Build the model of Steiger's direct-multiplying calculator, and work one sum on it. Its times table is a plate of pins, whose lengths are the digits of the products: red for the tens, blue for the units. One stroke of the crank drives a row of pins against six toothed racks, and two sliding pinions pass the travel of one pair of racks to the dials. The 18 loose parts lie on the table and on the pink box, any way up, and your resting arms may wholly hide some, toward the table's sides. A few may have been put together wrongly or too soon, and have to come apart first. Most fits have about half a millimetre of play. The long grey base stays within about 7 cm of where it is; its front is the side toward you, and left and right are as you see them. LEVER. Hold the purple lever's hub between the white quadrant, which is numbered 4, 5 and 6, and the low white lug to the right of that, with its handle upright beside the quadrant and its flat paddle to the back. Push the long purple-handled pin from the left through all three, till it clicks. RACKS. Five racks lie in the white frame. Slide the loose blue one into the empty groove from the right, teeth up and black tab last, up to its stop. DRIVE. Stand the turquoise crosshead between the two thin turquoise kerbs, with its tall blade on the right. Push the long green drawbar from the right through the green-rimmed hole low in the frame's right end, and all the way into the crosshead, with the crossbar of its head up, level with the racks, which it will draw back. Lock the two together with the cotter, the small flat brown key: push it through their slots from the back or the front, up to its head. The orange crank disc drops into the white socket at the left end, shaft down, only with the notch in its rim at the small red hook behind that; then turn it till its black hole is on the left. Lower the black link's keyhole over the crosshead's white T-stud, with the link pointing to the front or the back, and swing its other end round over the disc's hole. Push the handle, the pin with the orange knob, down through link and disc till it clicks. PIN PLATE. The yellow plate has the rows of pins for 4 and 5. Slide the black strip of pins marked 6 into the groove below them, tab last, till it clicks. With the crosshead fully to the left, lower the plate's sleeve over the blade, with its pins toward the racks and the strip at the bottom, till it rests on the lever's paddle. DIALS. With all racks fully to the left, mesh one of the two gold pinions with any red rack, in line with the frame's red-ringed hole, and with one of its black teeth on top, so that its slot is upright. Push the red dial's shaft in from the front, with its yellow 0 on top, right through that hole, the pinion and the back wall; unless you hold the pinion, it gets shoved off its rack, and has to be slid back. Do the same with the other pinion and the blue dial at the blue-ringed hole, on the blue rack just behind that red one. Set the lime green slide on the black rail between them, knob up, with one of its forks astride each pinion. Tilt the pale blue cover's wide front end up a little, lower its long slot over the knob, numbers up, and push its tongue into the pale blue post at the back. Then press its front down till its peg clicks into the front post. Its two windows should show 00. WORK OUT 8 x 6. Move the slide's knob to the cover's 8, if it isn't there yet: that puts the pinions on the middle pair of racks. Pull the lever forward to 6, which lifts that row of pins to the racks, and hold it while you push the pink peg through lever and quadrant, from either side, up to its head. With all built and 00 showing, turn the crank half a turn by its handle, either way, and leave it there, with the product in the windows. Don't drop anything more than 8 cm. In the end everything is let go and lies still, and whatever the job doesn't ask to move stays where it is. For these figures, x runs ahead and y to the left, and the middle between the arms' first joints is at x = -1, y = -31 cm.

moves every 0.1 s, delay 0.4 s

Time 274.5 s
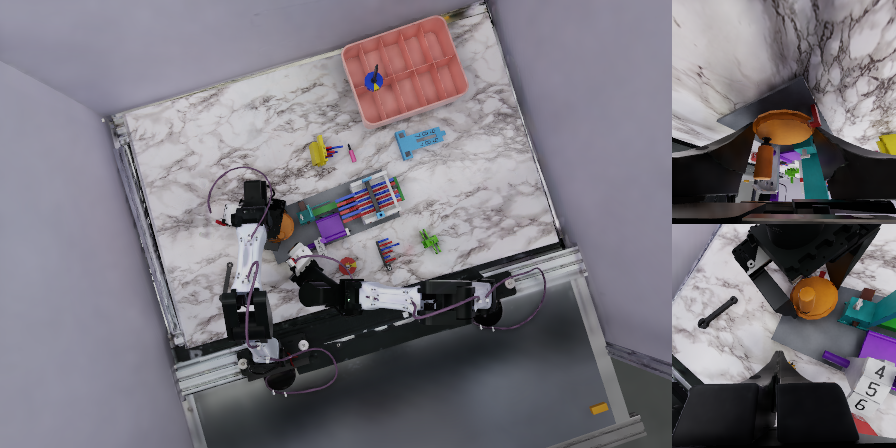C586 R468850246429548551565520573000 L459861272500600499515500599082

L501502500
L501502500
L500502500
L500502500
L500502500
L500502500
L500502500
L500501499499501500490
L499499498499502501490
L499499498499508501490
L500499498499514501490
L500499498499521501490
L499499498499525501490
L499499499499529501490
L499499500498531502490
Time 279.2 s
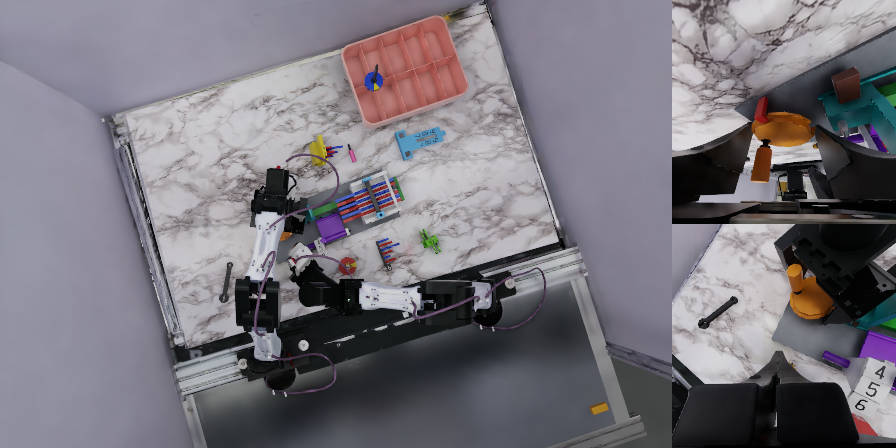C586 R468850246429548551565520573000 L460862272499600501599501487088

L500471502
L500469504504499500500
L500472505505499500500
L500476504505499500500
L500479503505499500500
L500479505506499500500
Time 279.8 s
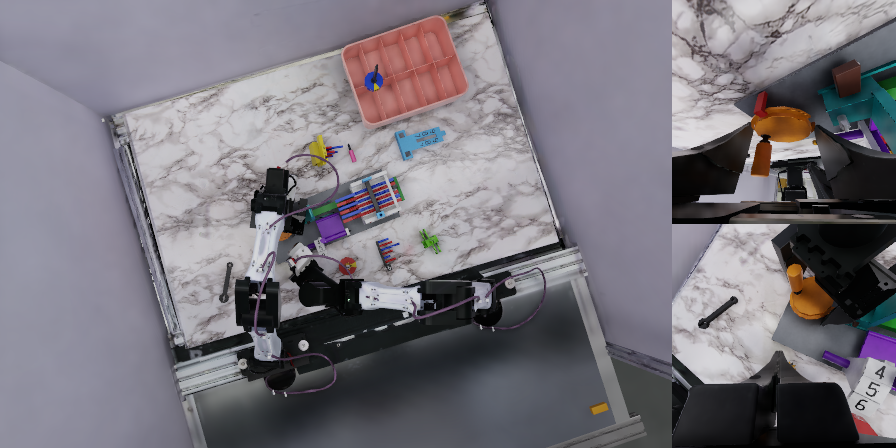C586 R468850246429548551565520573000 L460860271499600499599501487088

L500479506506499500500
L500480506506499500500
L500481506506499500500
L500485505505499500500
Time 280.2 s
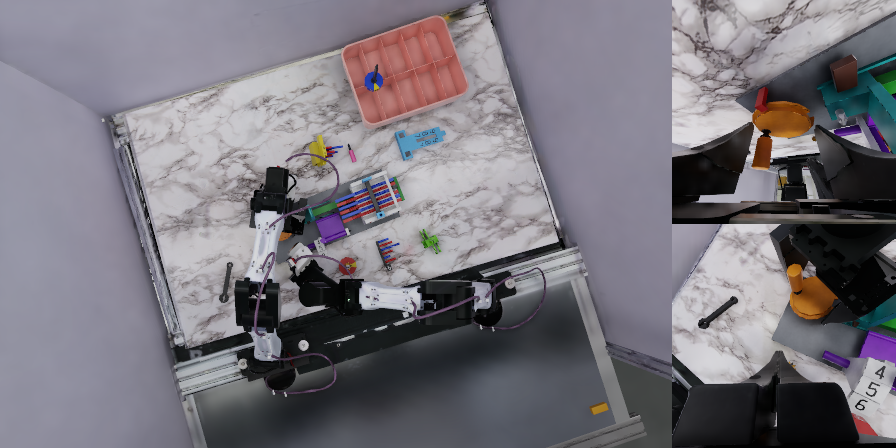C586 R468850246429548551565520573000 L460859271498600498599501487088

L500493502
hold
L500505499
L500505499
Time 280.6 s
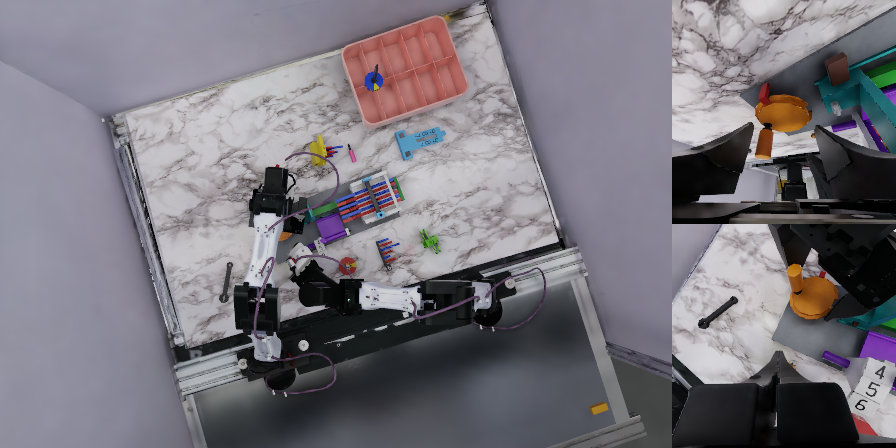C586 R468850246429548551565520573000 L460853272499600503599502487088

L500505499
L500505499
L500505499
L500505499
L500504498
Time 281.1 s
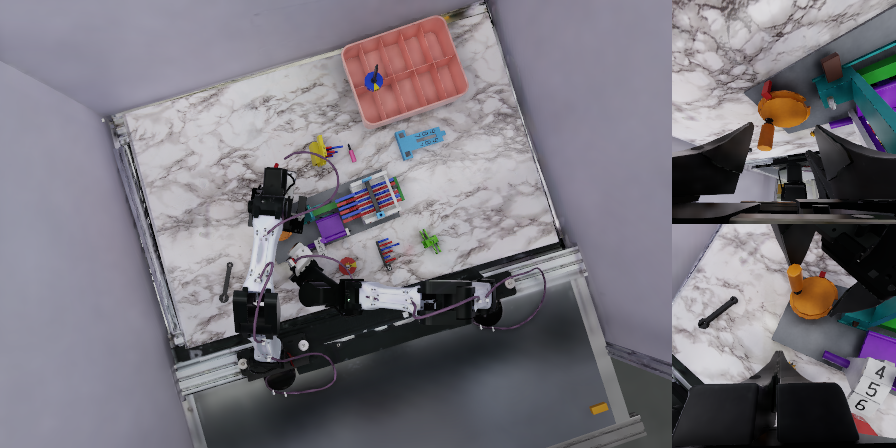C586 R468850246429548551565520573000 L460852273499600505599502487088

L500504498
L500504498
L494498496497500500500
L489491494495500499500
R502502499 L482479494496494497489
R503503499499501499500 L478469497497489495489
R506509499495504495500 L480470496497476492474
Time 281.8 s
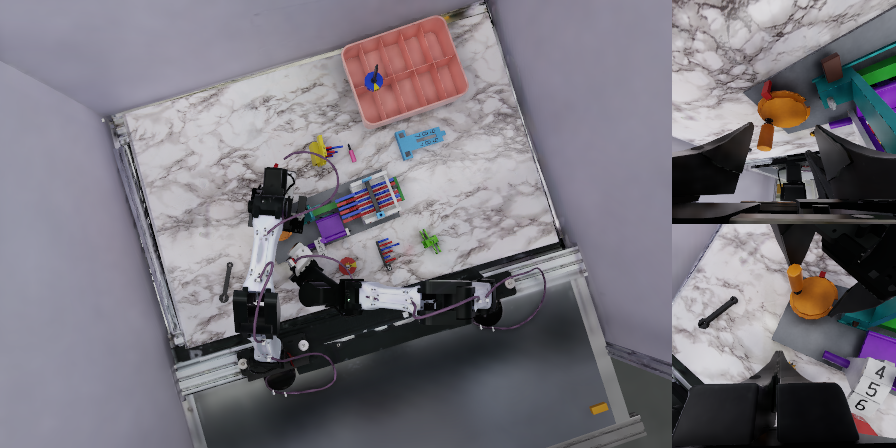C586 R468850246429548551565520573000 L460852272499600504599502488088

R509515498491507492500 L486474493496466488481
R512519499485515487500 L495479488494457485487
R515522500481521484500 L500480487493452483500
R520518501479528481500 L500478490492449483500
